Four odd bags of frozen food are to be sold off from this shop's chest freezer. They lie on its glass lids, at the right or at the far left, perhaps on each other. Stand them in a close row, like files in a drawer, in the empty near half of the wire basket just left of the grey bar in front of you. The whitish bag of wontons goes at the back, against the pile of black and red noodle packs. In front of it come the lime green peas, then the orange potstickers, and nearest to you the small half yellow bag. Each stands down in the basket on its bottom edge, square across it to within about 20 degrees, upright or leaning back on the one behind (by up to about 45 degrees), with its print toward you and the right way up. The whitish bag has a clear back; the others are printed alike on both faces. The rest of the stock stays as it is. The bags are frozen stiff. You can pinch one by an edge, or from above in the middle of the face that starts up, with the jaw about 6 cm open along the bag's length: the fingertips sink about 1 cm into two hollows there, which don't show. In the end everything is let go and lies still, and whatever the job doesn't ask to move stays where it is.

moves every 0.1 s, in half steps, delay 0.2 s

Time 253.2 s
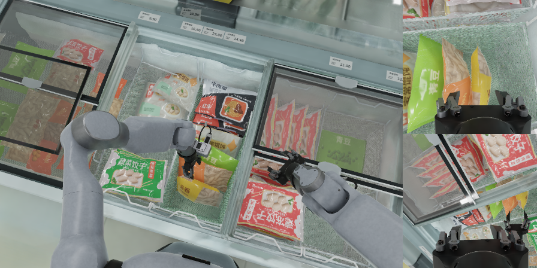C570 R552756320484585550430527433056e603641220 L492841335515597481460488409068e425703323

L506374546
L506372548
L487382545
L469392539e452450483
L430412526e425462472
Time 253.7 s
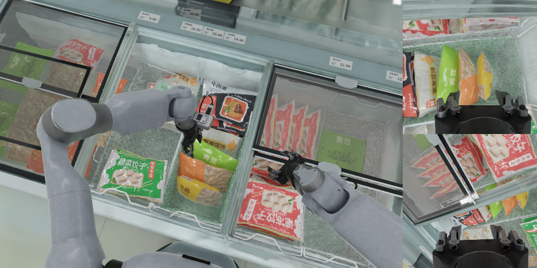C570 R552756320484585550430527433056e603641220 L493808347515597480459488409068e416686321

L405426516
L403446506
L414460503
L452484498
L481502499e482508492
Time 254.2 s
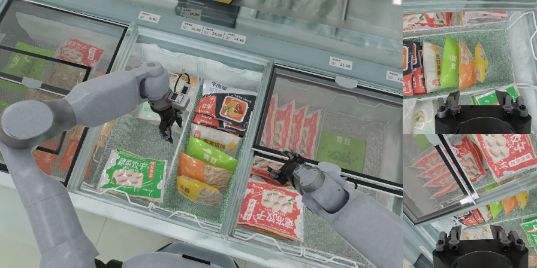C570 R552756320484585550430527433056e603641220 L475786352516597481460489409068e400676315

L495508495e491510498
L497508495
L497508497
L495508497
L495508497
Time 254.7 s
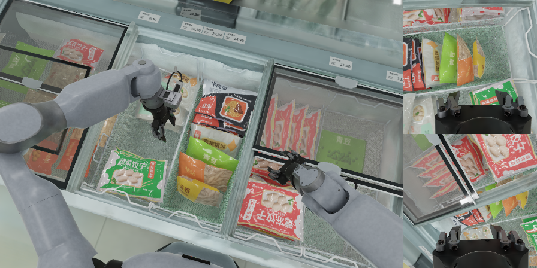C570 R552756320484585550430527433056e603641220 L471784352516597481459489409068e396675313

L496506499
L498504499
hold
hold
hold
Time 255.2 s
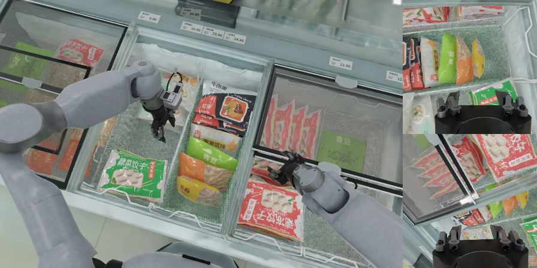C570 R552756320484585550430527433056e603641220 L470785352515597481459489409068e396676313

hold
hold
hold
hold
hold
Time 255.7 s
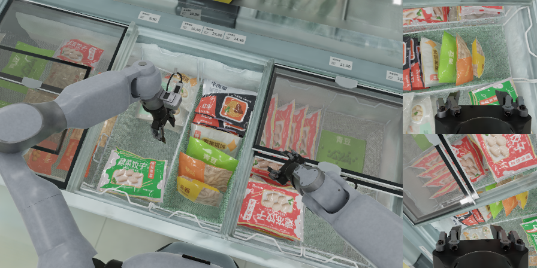C570 R552756320484585550430527433056e603641220 L470785352515597481459489409068e396676313

hold
hold
hold
hold
hold
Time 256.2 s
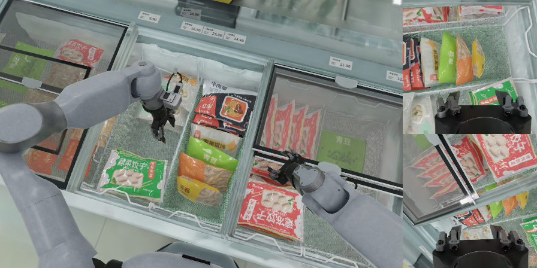C570 R552756320484585550430527433056e603641220 L470786352515597481459489409068e396676313

done
